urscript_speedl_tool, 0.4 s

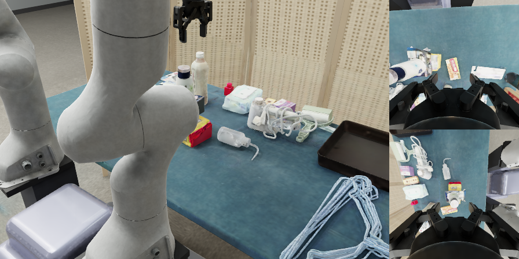R -2 293 1030, 0 100 0, -69 0 -72, 78. L -154 410 1169, 0 100 0, -75 0 67, 85. Camera 653, 0 52 86, 100 -1 0

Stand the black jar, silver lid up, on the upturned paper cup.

speedl(in_tool([-0.001, -0.001, 0.001, 0.00, 0.00, 0.00]), a=5) # right
rq_move(22) # right
speedl(in_tool([0.000, 0.000, 0.000, 0.00, 0.00, 0.00]), a=5) # left
rq_move(0) # left
